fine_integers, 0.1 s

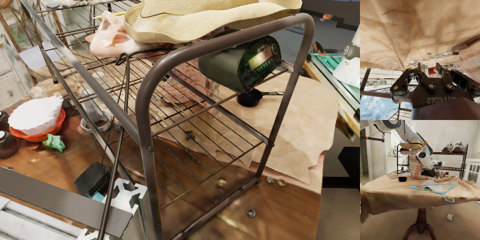R 813 135 53, 70 29 -66, -38 92 0, 51. Camera 661 892 496, 4 -76 -64, -100 -6 0
81325,13457,5253,-4499,22519,2016,5069

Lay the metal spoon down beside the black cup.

81351,13174,5491,-4507,22502,2010,5094
